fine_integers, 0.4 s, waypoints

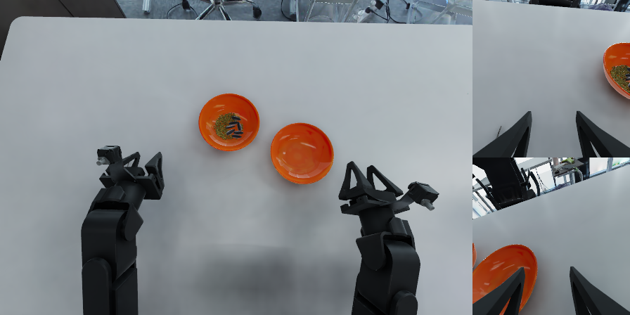R 423 -239 99, 94 -1 -33, -11 -95 -28, 49. L 450 222 78, 82 -6 -56, -2 -100 8, 49. Camera 349 22 552, 21 1 -98, 1 -100 0
42255,-23868,9871,-24035,3819,-17091,4862,44999,22151,7779,27062,318,14258,4861

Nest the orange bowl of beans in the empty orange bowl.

37810,-23918,10061,-23974,3869,-17045,3983,50486,17837,9294,27141,519,8227,2993
